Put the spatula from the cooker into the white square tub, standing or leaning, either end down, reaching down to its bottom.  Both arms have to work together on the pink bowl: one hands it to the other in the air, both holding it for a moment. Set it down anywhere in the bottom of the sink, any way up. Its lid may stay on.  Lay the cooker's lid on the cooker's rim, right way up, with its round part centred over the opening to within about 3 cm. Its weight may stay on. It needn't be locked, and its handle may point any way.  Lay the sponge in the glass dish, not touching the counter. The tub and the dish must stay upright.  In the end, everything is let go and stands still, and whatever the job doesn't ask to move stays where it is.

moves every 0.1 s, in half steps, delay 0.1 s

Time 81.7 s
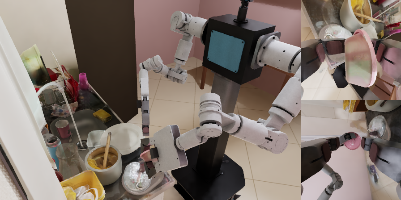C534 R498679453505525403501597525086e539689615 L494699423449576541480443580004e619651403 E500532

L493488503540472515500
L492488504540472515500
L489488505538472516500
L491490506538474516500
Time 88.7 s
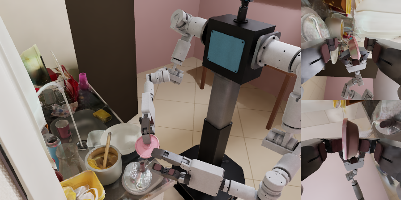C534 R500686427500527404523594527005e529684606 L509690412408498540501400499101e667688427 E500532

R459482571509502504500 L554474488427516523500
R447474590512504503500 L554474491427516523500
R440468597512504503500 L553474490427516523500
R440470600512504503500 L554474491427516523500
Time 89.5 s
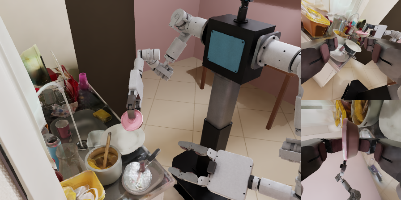C534 R480677464494543410519589541005e514679623 L531678408417519553541457580101e674678408 E500532

R425480597512506503500 L534486496455510513500e508494491
R423486596515506503500 L522488496472506510500e503498499
R417492594517508504500e460468524 L508492498487502505500
R415494590515508503500e465470520
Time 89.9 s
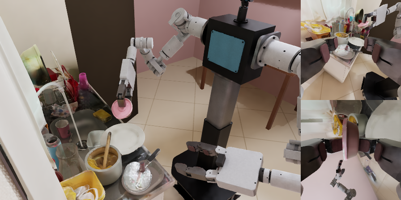C534 R465674485490552415519584550005e504673632 L537675407418527551549486586101e677677406 E500532

R417500584513506502500
R411506585515508503500
R406510582518510502500
R407514580518508502500
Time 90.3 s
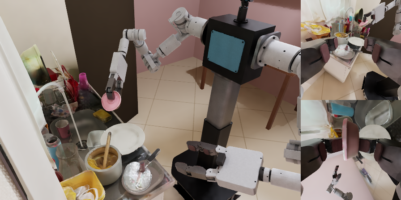C534 R448676502485561422521579558005e497666637 L537675407418527551549487586101e677677406 E500532

R407514577516508501500e469464506
R406516579516510501500e471466500
R408516576516510501500
R408520576517510500500
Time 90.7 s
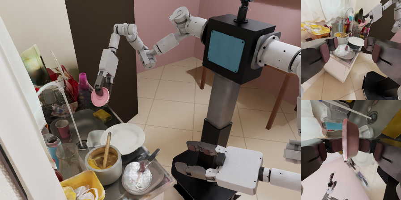C534 R429680519481570432523571566005e490659639 L537675407418527551549487586101e677677406 E500532

R409530571517512500500
R409538567516512498500
R414552563514514497500
R415558558512516496500 Le488502504
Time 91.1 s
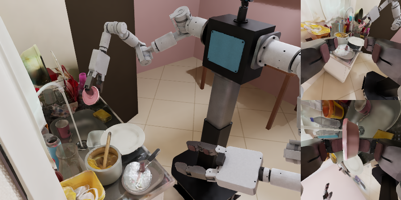C534 R411688533477578442529562573005e486652639 L537675407418527551549487586101e677677406 E500532

R421568546511516495500 Le488502504
R423574535509516497500e498500474
R435584511507514497500e503510463
R448588484504510498500
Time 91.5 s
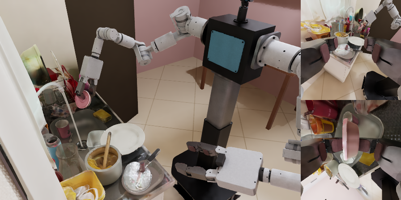C534 R393705543473583452540555573005e485651635 L537676407418528551549487586101e676678406 E500532

R458586469501508498500
R465582462
R476562467
R482542481502504501500
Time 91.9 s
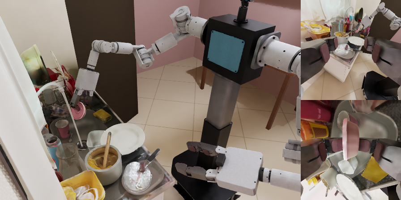C534 R387721536472584453542555572005e486653628 L538676407419528551549487586101e676678406 E500532

R487518491
R494504498
R494496501
R496496502
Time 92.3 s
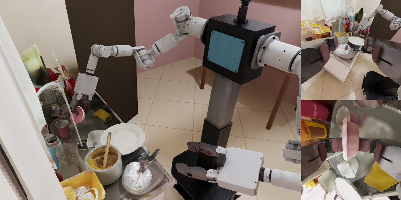C534 R385725533472584453542555572005e486653625 L538676407418528551549487586101e676678407 E500532

R495496504
R493498503
R496498502
hold
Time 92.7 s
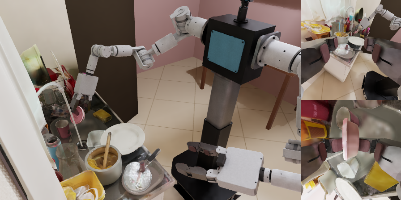C534 R385725533471584453542555572005e486654625 L538676407418528551549487586101e676678407 E500532

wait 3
R498522496
R496544492
R497558491
R497560486499498497500
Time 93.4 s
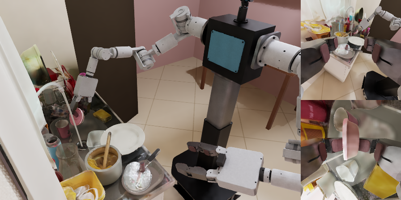C534 R383730533470583454543555572005e486654624 L538676407418528551549487586101e676678407 E500532

R496562488
R496562488
R498556489
R498552492
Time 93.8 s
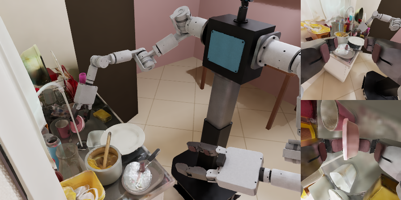C534 R383744531472584453543555572005e487655619 L538676407418528551549487586101e676678407 E500532

R499540497
R501532498
R502510504
R507490507
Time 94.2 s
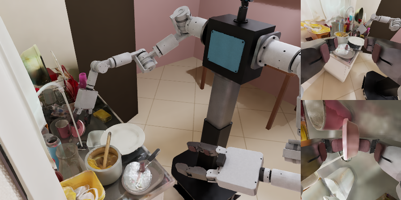C534 R383752529472584453543554572005e488656617 L538676407418528551549487586101e676678407 E500532

R506482509500500500519
R502482511500500500519
R504484512500500500523
R505482511500500500516
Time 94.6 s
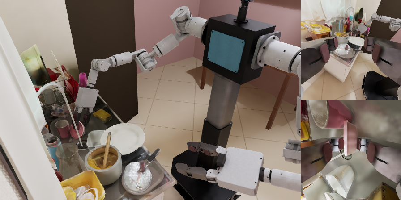C534 R384748530472584453543555572032e488656619 L538676407418528551549487586101e676678407 E500532

R501486503500500500518
R496490495500500500512
R498494496
R498496499
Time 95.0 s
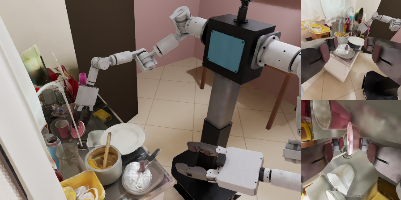C534 R384746532472584453543554572054e488656621 L538676407418528551549487586101e676678407 E500532

hold
hold
hold
hold
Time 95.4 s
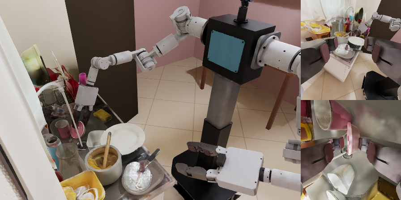C534 R384745532472584453543554572054e488656620 L538676407418528551549487586101e676678407 E500532

hold
hold
hold
hold
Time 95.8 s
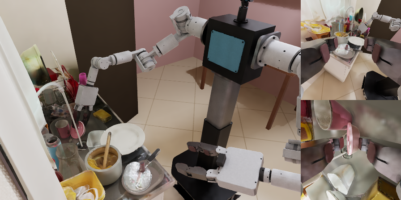C534 R384745532472584453543554572053e488656621 L538676407418528551549487586101e676678407 E500532

hold
R508502510
R514502522
R520472528
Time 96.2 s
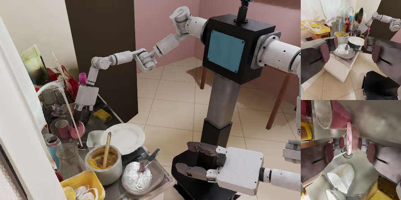C534 R385745532473584453543555572055e488657623 L538676407418528551549487586101e676678407 E500532

R518438531
R516414533
R519406537
R528400531499498502500
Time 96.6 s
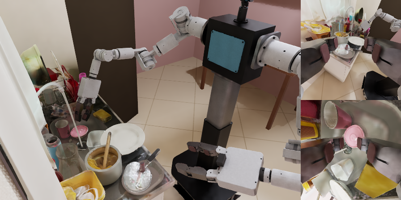C534 R389732538473584453543554572054e489658630 L538676407418528551549487586101e676678407 E500532

R534396521496496502500
R550396500495492504500
R565398486494490506500e509508518
R576404474491486506494e509512511
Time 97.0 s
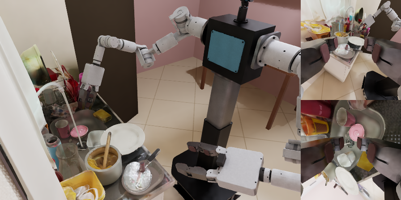C534 R400708541473582449538557573055e489657638 L538676407418528551549487586101e676678407 E500532

R581406463489484505492
R580414450489484505500
R580422438489482505500
R576442419488478504500
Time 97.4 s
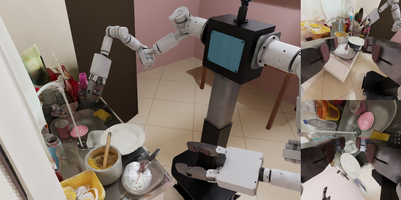C534 R415692533476578442529563572047e490659639 L538676407419528551549487586101e676678407 E500532

R572458404485476504500
R565478392486478503495
R558492385486478503500
R556502381486476503505
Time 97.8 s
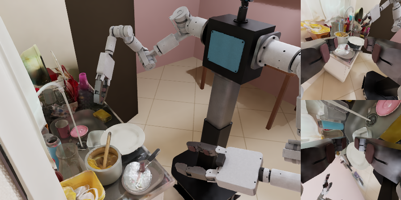C534 R429684513485570431515571569041e491660632 L538676407419528551549487586101e676678406 E500532

R553504381487476501500e514514432
R552508383487478501500e514510430
R553506381487478501500
R537522402493486500500
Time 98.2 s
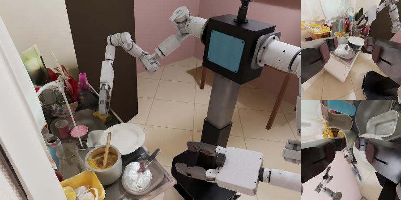C534 R440686488496563423502577563042e494663620 L538676407419528551549487586101e676678407 E500532

R525536420496494499500
R516538443
R510532461
R505516482
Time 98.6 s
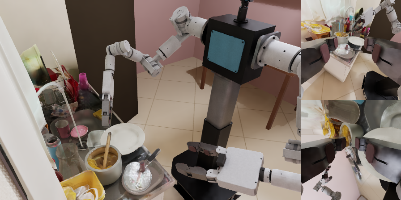C534 R445692472500561420499580561042e496664611 L538676407418528551549487586101e676678407 E500532

R503504495
hold
hold
hold
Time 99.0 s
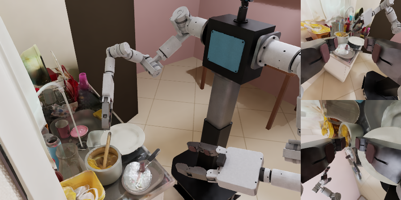C534 R445694471500561421499579561041e496664610 L538676407418528551549487586101e676678407 E500532

hold
hold
hold
hold
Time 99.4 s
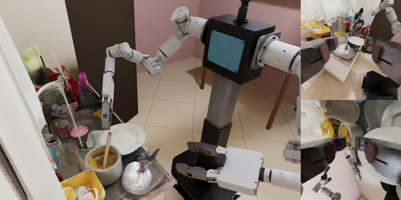C534 R445694471500561421499579561042e496664610 L538676407418528551549487586101e676678407 E500532

hold
hold
hold
hold
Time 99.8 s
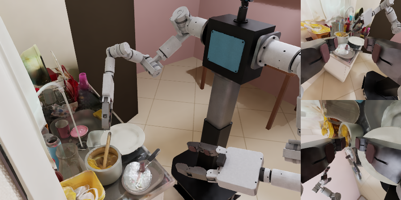C534 R445694471500561421499579561043e496664610 L538676407418528551549487586101e676678407 E500532

hold
hold
hold
hold
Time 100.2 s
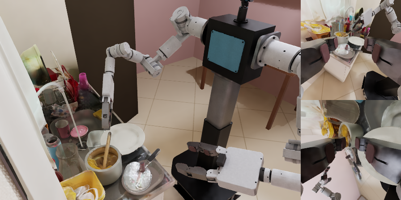C534 R445694471500561421499579561042e496664610 L538676407418528551549487586101e676678407 E500532

hold
hold
hold
hold
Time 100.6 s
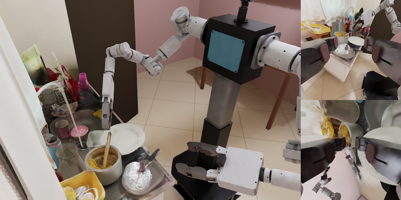C534 R445694471500561421499579561043e496664610 L538676407418528551549487586101e676678407 E500532

hold
hold
hold
hold
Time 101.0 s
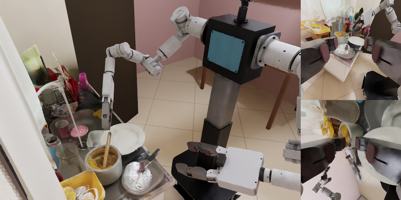C534 R445694471500561421499579561042e496664610 L538676407418528551549487586101e676678407 E500532

hold
hold
hold
hold
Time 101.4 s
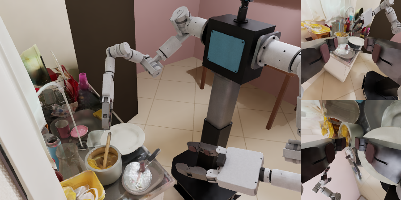C534 R445694471500561421499579561042e496664610 L538676407418528551549487586101e676678407 E500532

hold
hold
hold
hold
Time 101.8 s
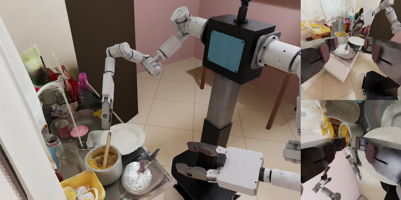C534 R445694471500561421499579561042e496664610 L538676407418528551549487586101e676678407 E500532

hold
hold
hold
hold
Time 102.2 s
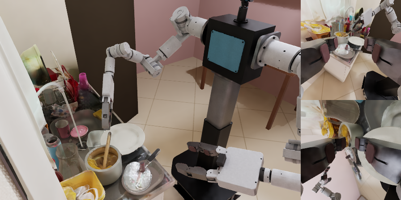C534 R445694471500561421499579561042e496664610 L538676407418528551549487586101e676678407 E500532

hold
hold
hold
hold
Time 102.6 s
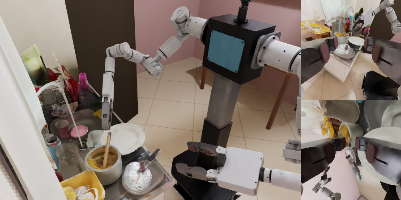C534 R445694471500561421499579561043e496664610 L538676407418528551549487586101e676678407 E500532

hold
hold
hold
hold
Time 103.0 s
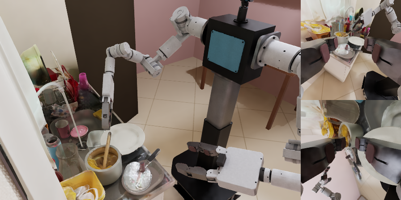C534 R445694471500561421499579561042e496664610 L538676407418528551549487586101e676678407 E500532

hold
hold
hold
hold
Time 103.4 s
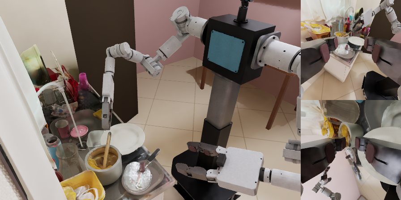C534 R445694471500561421499579561043e496664610 L538676407418528551549487586101e676678407 E500532

hold
hold
hold
hold
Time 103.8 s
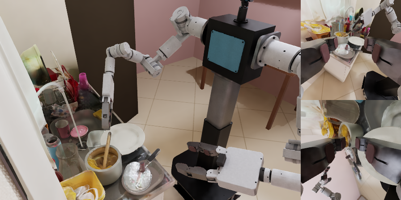C534 R445694471500561421499579561042e496664610 L538676407418528551549487586101e676678407 E500532

hold
hold
hold
hold
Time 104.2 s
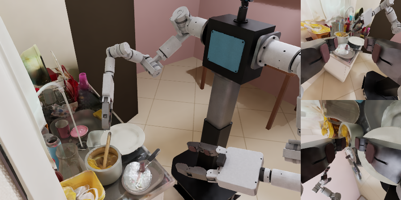C534 R445694471500561421499579561042e496664610 L538676407418528551549487586101e676678407 E500532

hold
hold
hold
hold
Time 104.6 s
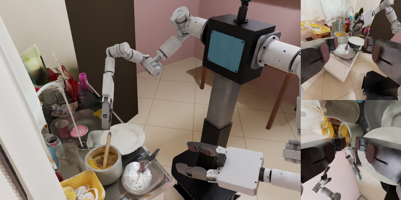C534 R445694471500561421499579561043e496664610 L538676407418528551549487586101e676678407 E500532

hold
hold
hold
hold
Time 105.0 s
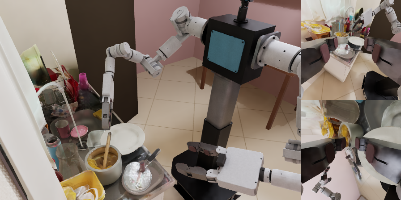C534 R445694471500561421499579561042e496664610 L538676407418528551549487586101e676678407 E500532

hold
hold
hold
hold
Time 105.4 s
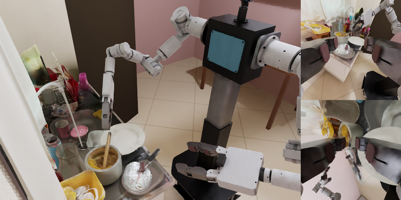C534 R445694471500561421499579561043e496664610 L538676407418528551549487586101e676678407 E500532

hold
hold
hold
hold
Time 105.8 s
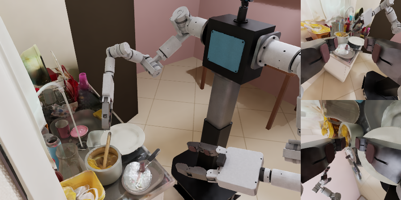C534 R445694471500561421499579561042e496664610 L538676407418528551549487586101e676678407 E500532

hold
hold
hold
hold
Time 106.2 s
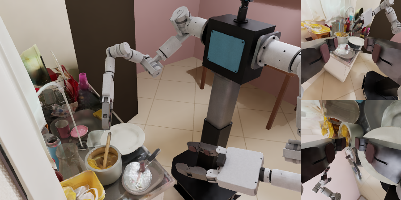C534 R445694471500561421499579561042e496664610 L538676407418528551549487586101e676678407 E500532

hold
hold
hold
hold
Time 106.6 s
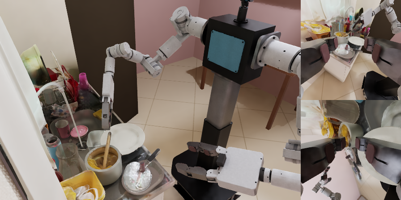C534 R445694471500561421499579561042e496664610 L538676407418528551549487586101e676678407 E500532

hold
hold
hold
hold
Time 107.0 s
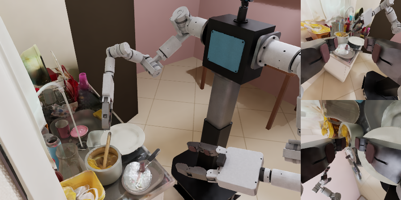C534 R445694471500561421499579561042e496664610 L538676407418528551549487586101e676678407 E500532

hold
hold
hold
hold
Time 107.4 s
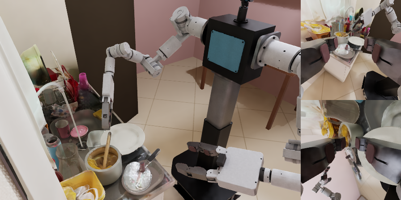C534 R445694471500561421499579561043e496664610 L538676407418528551549487586101e676678407 E500532

hold
hold
hold
hold
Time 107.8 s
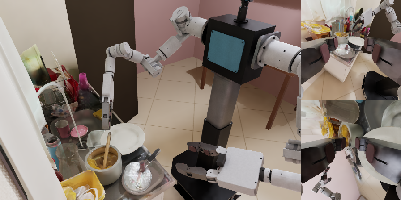C534 R445694471500561421499579561041e496664610 L538676407418528551549487586101e676678407 E500532

hold
hold
hold
hold
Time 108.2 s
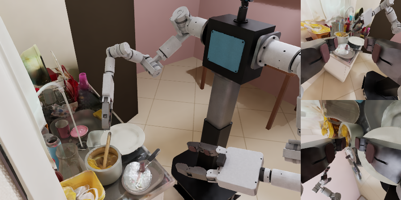C534 R445694471500561421499579561042e496664610 L538676407418528551549487586101e676678407 E500532

hold
hold
hold
hold
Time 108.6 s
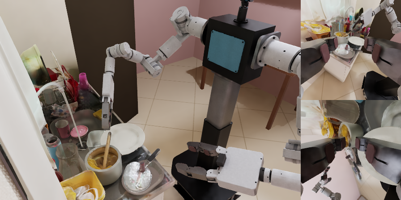C534 R445694471500561421499579561042e496664610 L538676407418528551549487586101e676678407 E500532

hold
hold
hold
hold
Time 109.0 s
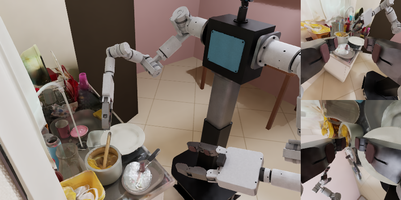C534 R445694471500561421499579561042e496664610 L538676407418528551549487586101e676678407 E500532

hold
hold
hold
hold
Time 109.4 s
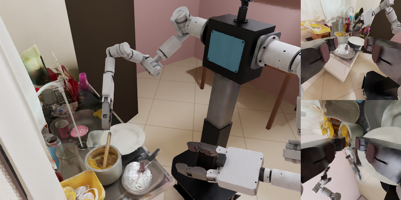C534 R445694471500561421499579561043e496664610 L538676407418528551549487586101e676678407 E500532

hold
hold
hold
hold
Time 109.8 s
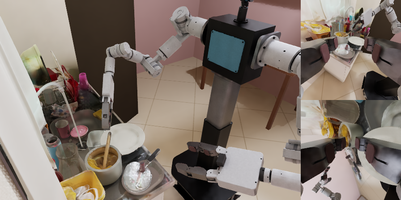C534 R445694471500561421499579561042e496664610 L538676407418528551549487586101e676678407 E500532

hold
hold
hold
hold
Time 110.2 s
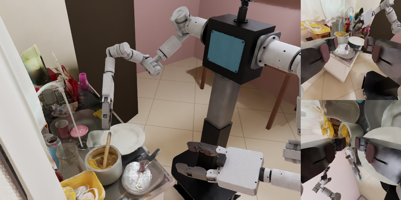C534 R445694471500561421499579561042e496664610 L538676407418528551549487586101e676678407 E500532

hold
hold
hold
hold
